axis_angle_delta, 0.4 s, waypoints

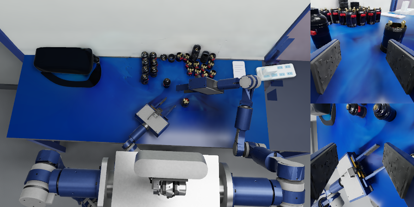R 437 -81 169, 12 74 -67, 12 -68 -73, 53. L 404 -27 38, 74 -63 -22, -64 -76 1, 55. Camera 1 37 1297, 30 0 -95, 5 -100 1

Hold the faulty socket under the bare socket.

right position: 0.0 0.0 0.0; gripper: 5.4
left position: -2.1 -1.3 0.8; rotation: -0.13 -0.03 -0.99 1.4; gripper: 5.4
